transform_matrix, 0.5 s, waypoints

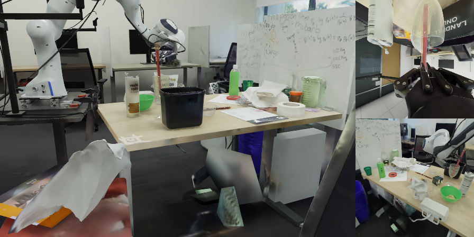R 555 -225 274, -40 -85 -35, 91 -42 -3, 11. Camera 451 -1581 382, 14 95 -27, 99 -14 0
matrix: 0.123 0.908 -0.399 0.555 0.326 -0.417 -0.849 -0.225 -0.937 -0.025 -0.347 0.274; gripper: 0.011

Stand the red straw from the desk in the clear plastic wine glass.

matrix: 0.144 0.910 -0.389 0.556 0.311 -0.415 -0.855 -0.225 -0.939 0.002 -0.343 0.272; gripper: 0.010
